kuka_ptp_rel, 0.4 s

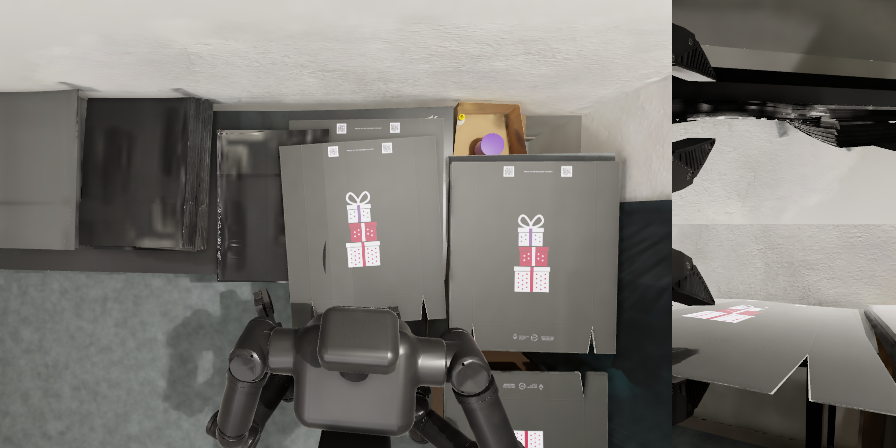R joints 77 -22 36 -109 -90 -37 55, 7 -114 30, 94 26 -23, -21 -7 -97, 60. L joints 69 16 -15 -101 124 -25 -76, 43 338 9, 95 30 0, 0 0 100, 55. Camera 313 -19 1311, -3 8 -100, 2 -100 -8

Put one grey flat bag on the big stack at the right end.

R: PTP_REL {A1 -0.12, A2 0.03, A3 0.15, A4 0.17, A5 -0.13, A6 -0.14, A7 0.34}
R: GRIP(0.0)
L: GRIP(54.6)
